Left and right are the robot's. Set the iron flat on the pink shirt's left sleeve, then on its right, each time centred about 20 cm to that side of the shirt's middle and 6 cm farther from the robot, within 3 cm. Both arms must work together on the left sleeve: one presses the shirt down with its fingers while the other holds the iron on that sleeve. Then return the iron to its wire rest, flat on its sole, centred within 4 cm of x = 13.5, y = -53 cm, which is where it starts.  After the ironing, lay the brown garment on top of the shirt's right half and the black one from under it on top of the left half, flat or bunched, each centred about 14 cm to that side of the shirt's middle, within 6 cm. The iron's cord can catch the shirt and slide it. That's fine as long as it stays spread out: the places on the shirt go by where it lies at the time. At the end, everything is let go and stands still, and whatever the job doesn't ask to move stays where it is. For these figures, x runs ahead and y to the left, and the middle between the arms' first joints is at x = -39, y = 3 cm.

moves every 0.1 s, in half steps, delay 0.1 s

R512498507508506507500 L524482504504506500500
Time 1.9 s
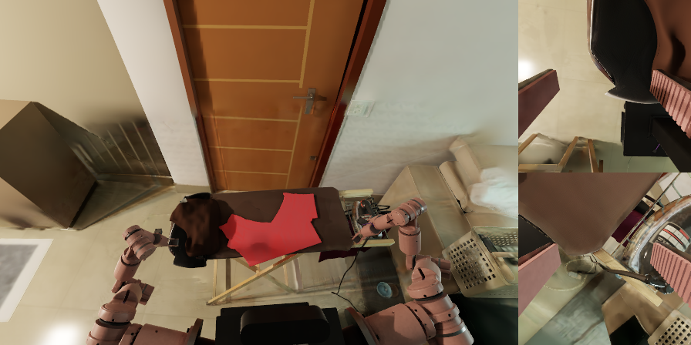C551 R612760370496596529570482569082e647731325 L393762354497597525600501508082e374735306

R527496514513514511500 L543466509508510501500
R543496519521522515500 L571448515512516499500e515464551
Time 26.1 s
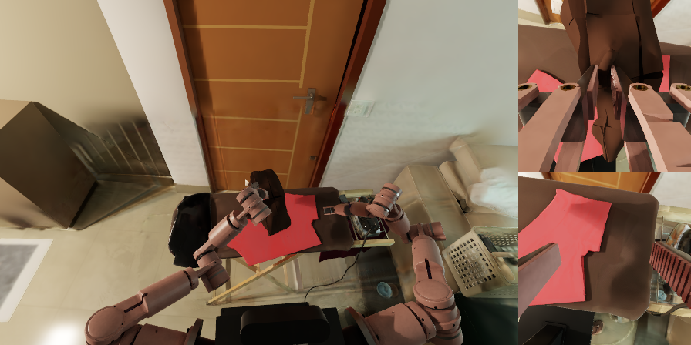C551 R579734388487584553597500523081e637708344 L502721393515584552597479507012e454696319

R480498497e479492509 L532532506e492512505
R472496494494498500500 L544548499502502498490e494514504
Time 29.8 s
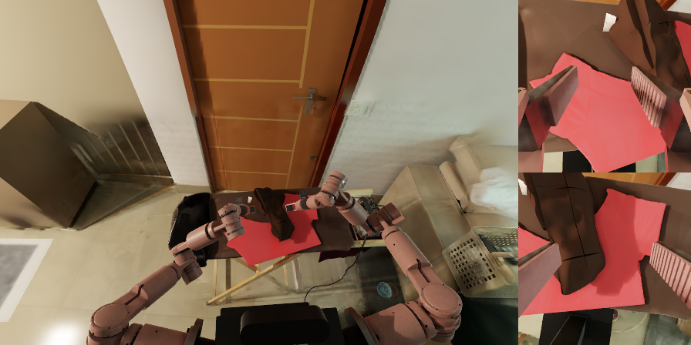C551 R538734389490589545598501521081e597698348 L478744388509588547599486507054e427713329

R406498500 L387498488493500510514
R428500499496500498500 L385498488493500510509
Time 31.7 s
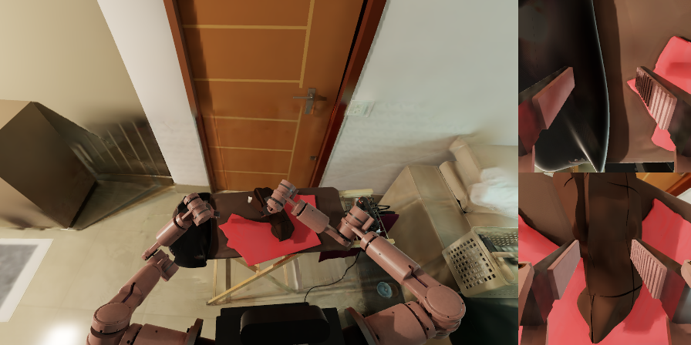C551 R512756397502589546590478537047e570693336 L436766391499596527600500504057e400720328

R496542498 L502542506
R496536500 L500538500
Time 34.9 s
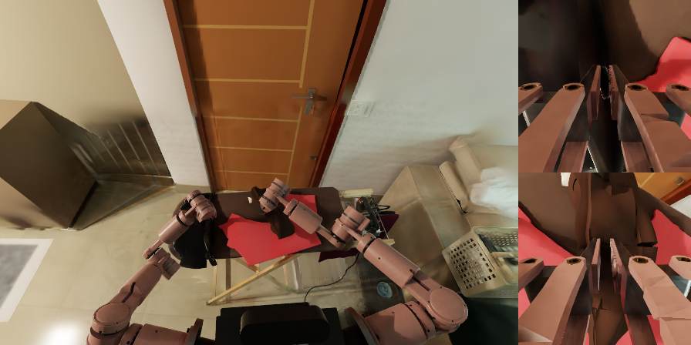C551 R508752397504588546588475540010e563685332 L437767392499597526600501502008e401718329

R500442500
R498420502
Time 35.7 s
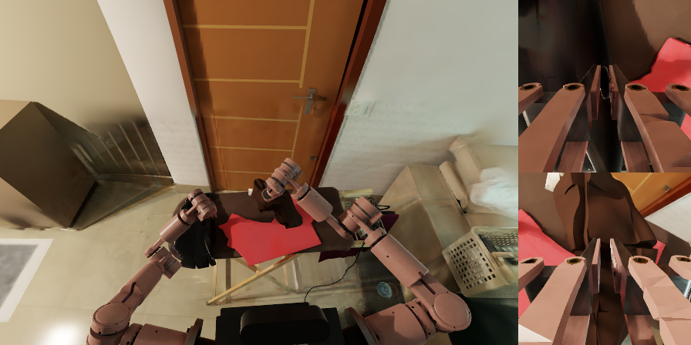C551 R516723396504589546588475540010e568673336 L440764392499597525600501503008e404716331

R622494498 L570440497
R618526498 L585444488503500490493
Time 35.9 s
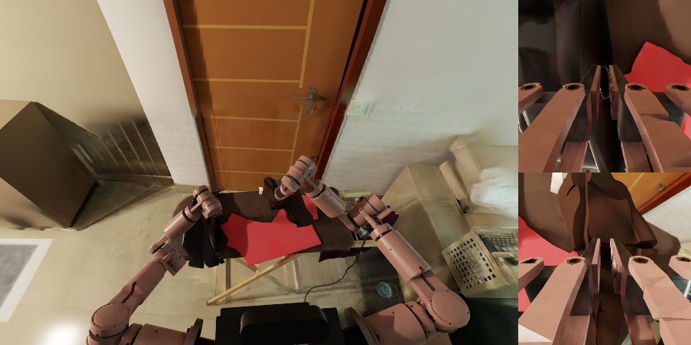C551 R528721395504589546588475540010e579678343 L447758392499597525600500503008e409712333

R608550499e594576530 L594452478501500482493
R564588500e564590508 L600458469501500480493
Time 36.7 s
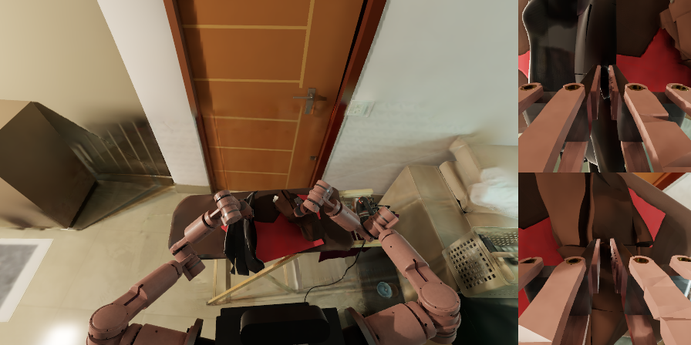C551 R546753395504589546588475540010e600706345 L488749382522594527597477504008e429710329

R500542500 L558564500
R502526500 L544564501
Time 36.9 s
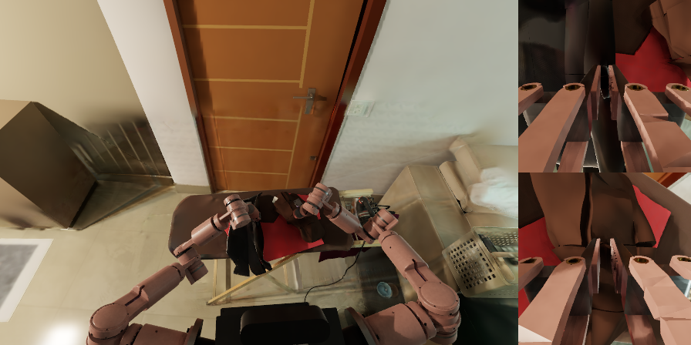C551 R546757395504588547588475540010e601709345 L495756382522594527597476503008e433711328

R502508498 L536562500
L528560500
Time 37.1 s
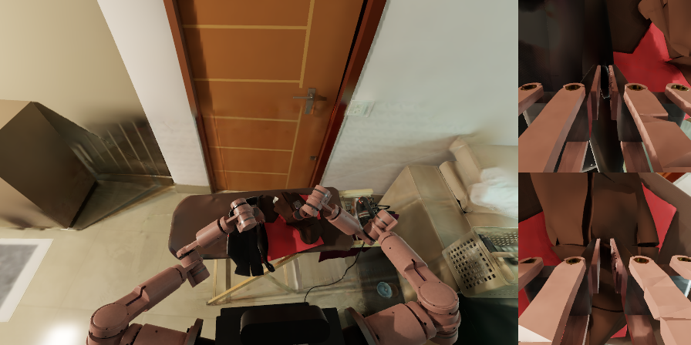C551 R547760394504589546588475540010e601710344 L500762383522594527597476503008e435712326

L524556500
L514530499
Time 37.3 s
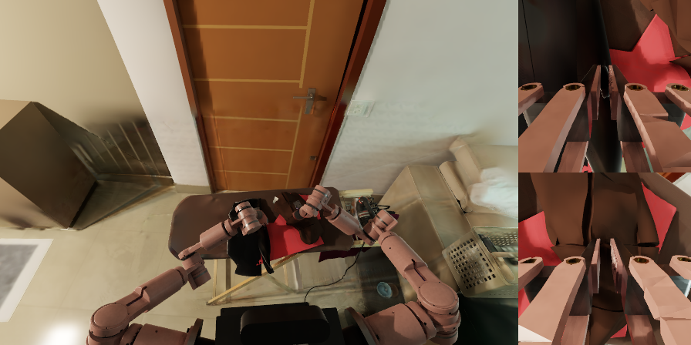C551 R547760394504589546588475540010e601710344 L503769383522594527597476504008e436714325

L502506498e496496504
Le494496506
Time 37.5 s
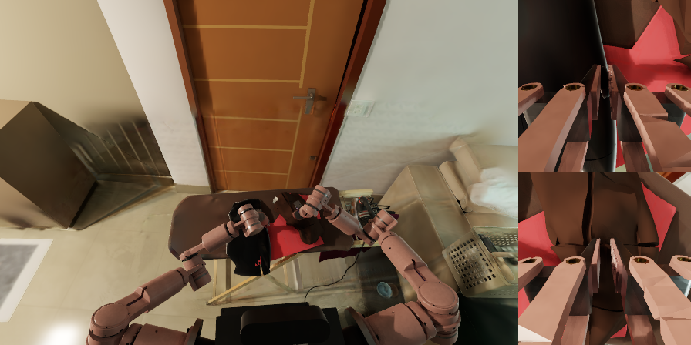C551 R547760394504589546588475540010e601710344 L505771382522594526597476504008e437714324

hold
hold
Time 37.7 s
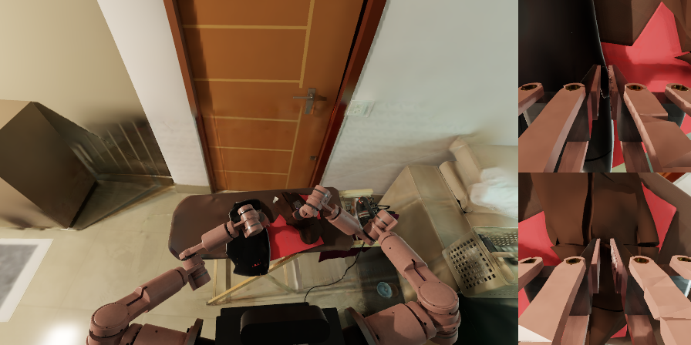C551 R547760394504589546588475540010e601710344 L505772382522594526597476504008e437714325

hold
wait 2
R500500500500500500525 L500500500500502500525
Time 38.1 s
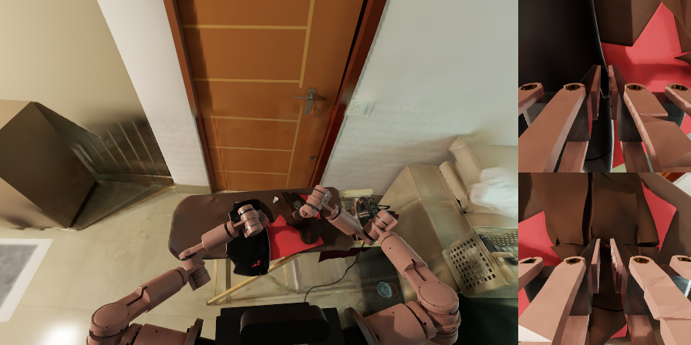C551 R547760394504589546588475540010e601710344 L504772382522594526597477504008e437714325

R500500500500500500525 L500500500500502500525
R500500500500500500521 L500500500500500500520
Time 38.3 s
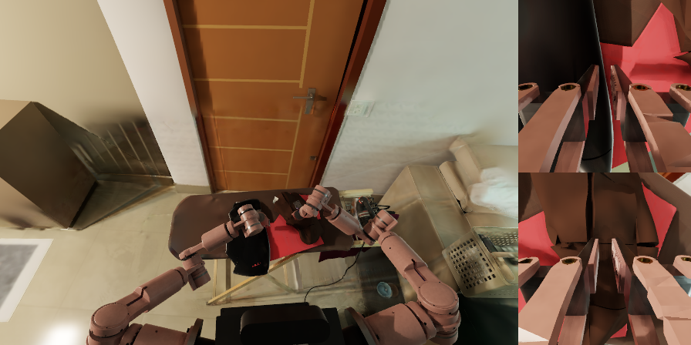C551 R547760394504589546588475540022e601710344 L504772382522594526597477504020e437714325

R500500500500500500505
hold
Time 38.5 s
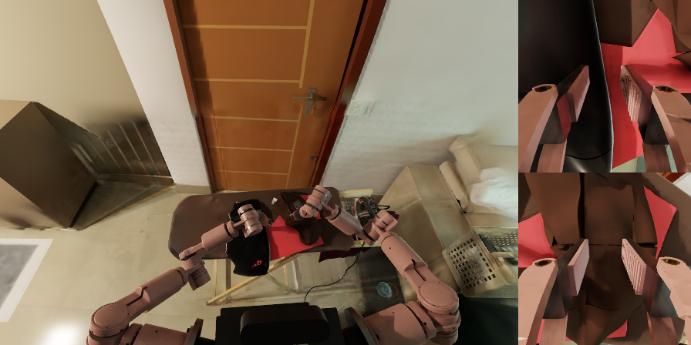C551 R547760394504589546588475540034e601710344 L504772382522594526597477504031e437714325

hold
hold
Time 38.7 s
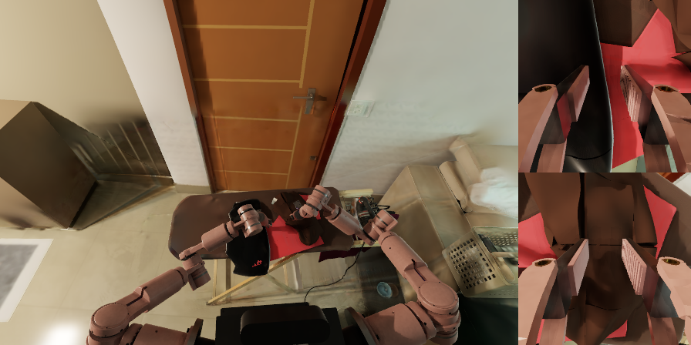C551 R547760394504589546588475540034e601710344 L504772382522594526597477504031e437714325

hold
hold
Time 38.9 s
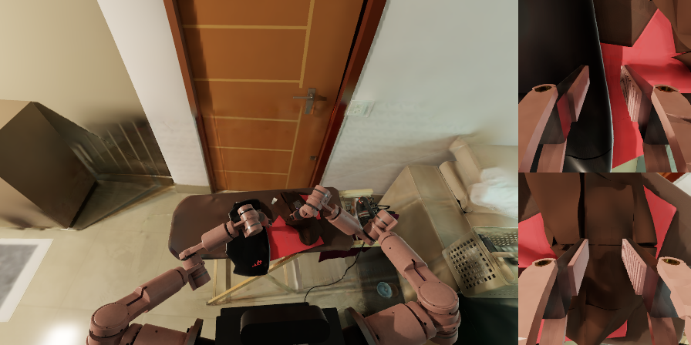C551 R547760394504589546588475540034e601710344 L504772382522594526597477504031e437714325

R498478498 L492478495
R496456496 L486458493
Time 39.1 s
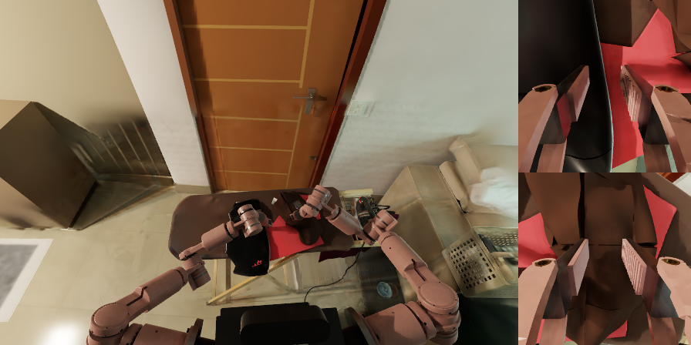C551 R547759394505589546588475540034e601710344 L504771382522594526597477503031e436714325

R497430490502500500509 L477434488
R501412480502500500509 L465416482
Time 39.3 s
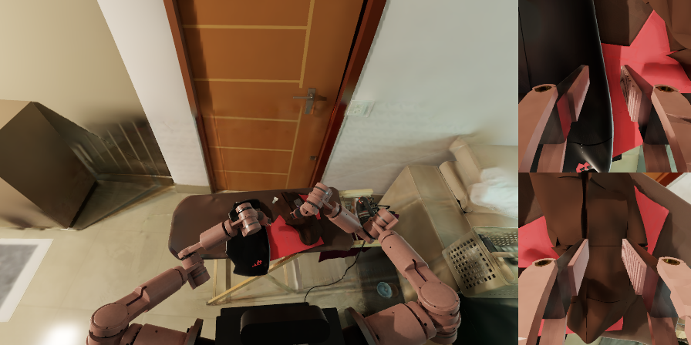C551 R547753394505588546588474539035e600707345 L502765381522594526597477503031e435713326

R506408470500500500532 L451414479502500500522
R514410465500500500528 L440420474502500500522
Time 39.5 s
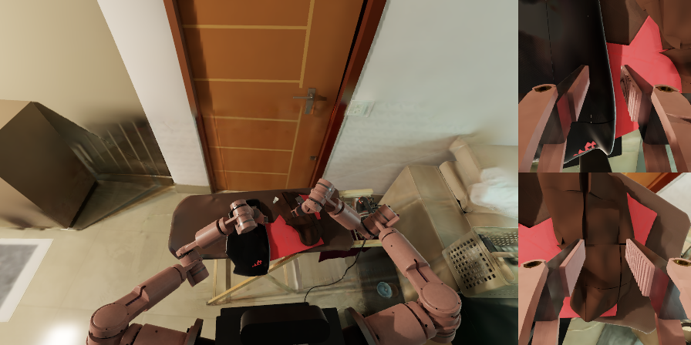C551 R548744391506588546588474539046e598702347 L498756378521594526597477503035e434711327

R514430473502500502531 L436426474500500500532
R509448479502500502517 L436428472500500500520
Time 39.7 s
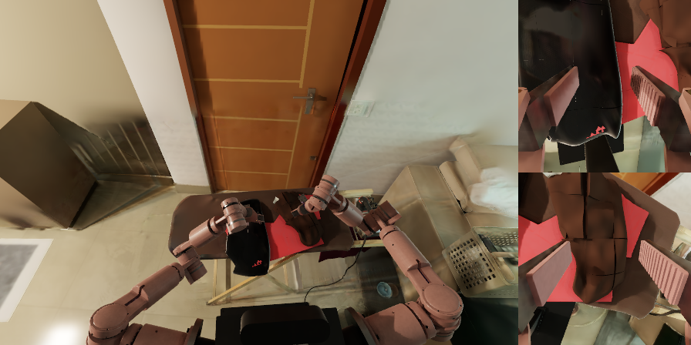C551 R549734387505588546588474539068e597697348 L491747375521594526597477503055e431711329

R505474488500498500510 L449444479502500498522
R500492498 L463458485502500498512
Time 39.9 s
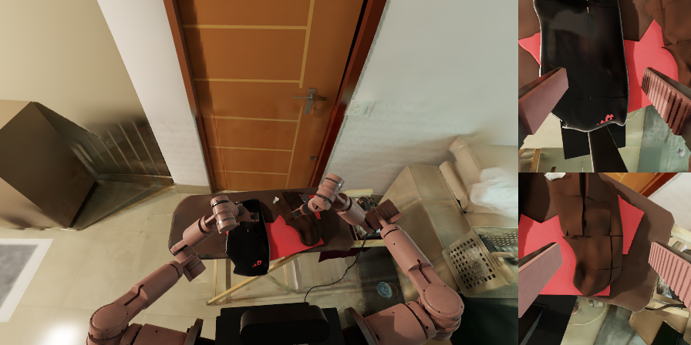C551 R550730385505588547588475539080e597695348 L484740372521594526597477502072e429709330

L480478493500500500507
L496494500
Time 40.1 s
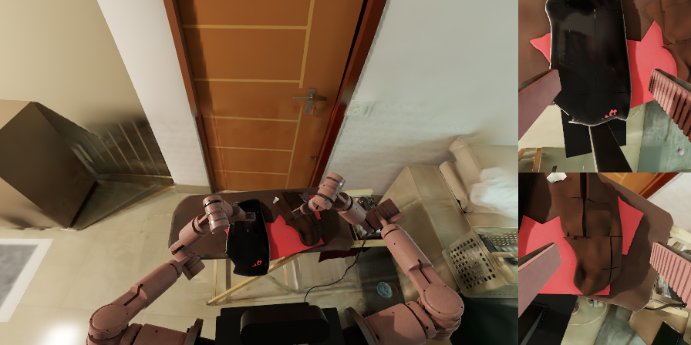C551 R550729385504588547588475540081e597694349 L480737371521594527597477502080e428709330

hold
hold
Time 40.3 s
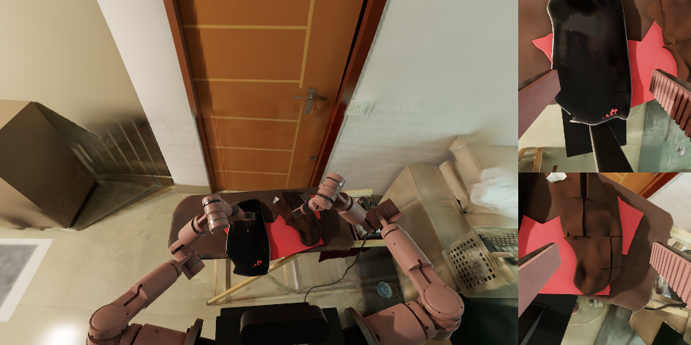C551 R550729385504588547588475540081e597694349 L480737371521594527597477502081e428709330

hold
hold
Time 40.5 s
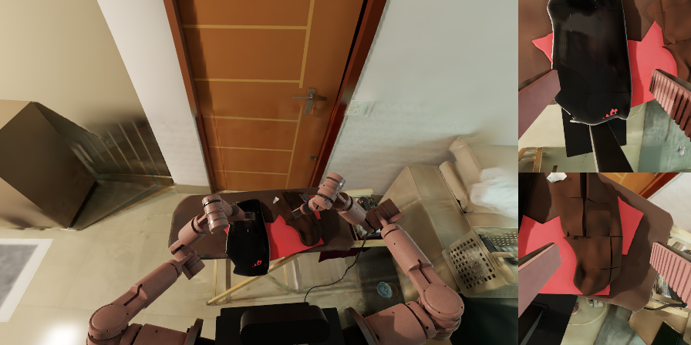C551 R550729385504588547588475540081e597694349 L480737371521594527597477502081e428709330

hold
hold
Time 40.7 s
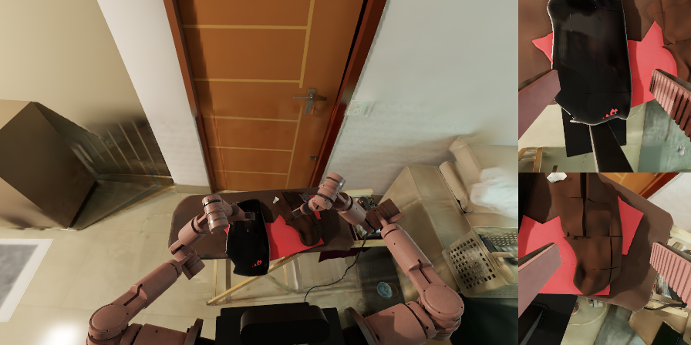C551 R550729385504588547588475540081e597694349 L480737371521594527597477502081e428709330

hold
hold
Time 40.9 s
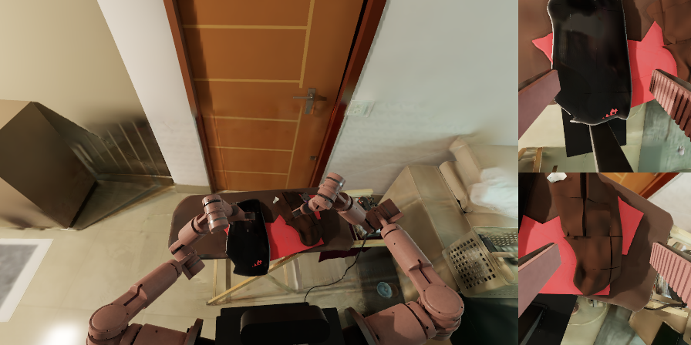C551 R550729385504588547588475540081e597694349 L480737371521594527597477502081e428709330

hold
hold
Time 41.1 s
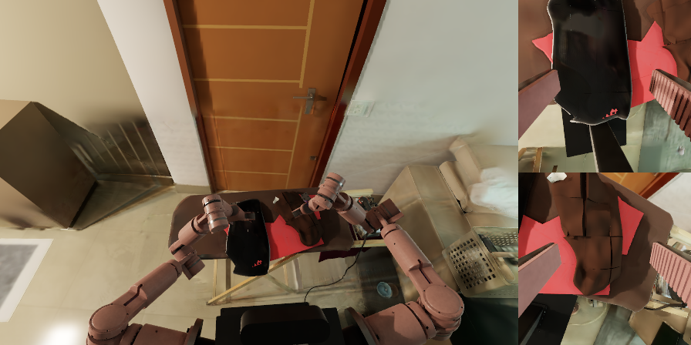C551 R550729385504588547588475540081e597694349 L480737371521594527597477502081e428709331

hold
hold
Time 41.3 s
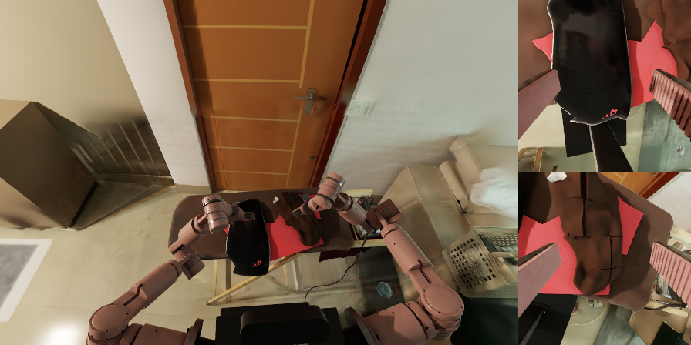C551 R550729385504588547588475540081e597694349 L480737371521594527597477502081e428709331

done
